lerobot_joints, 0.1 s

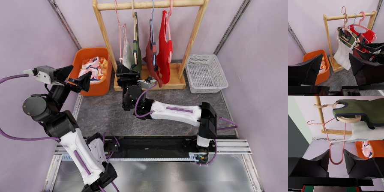R joints 72 106 91 37 71 67, 286 132 424, 99 3 11, 11 -2 -99, 45. L joints 37 37 60 3 54 -18, 227 293 478, 91 -33 24, -33 -94 -6, 85. Camera -111 14 855, 49 3 -87, 1 -100 -3
{"right_j1.pos": 72.3, "right_j2.pos": 106.2, "right_j3.pos": 91.2, "right_j4.pos": 37.2, "right_j5.pos": 70.9, "right_j6.pos": 66.6, "right_grip.pos": 53, "left_j1.pos": 37.0, "left_j2.pos": 36.8, "left_j3.pos": 59.6, "left_j4.pos": 3.1, "left_j5.pos": 54.3, "left_j6.pos": -17.8, "left_grip.pos": 100}

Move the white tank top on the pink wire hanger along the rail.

{"right_j1.pos": 70.2, "right_j2.pos": 107.5, "right_j3.pos": 94.1, "right_j4.pos": 33.1, "right_j5.pos": 67.5, "right_j6.pos": 70.1, "right_grip.pos": 0, "left_j1.pos": 37.0, "left_j2.pos": 36.8, "left_j3.pos": 59.6, "left_j4.pos": 3.1, "left_j5.pos": 54.3, "left_j6.pos": -17.8, "left_grip.pos": 100}
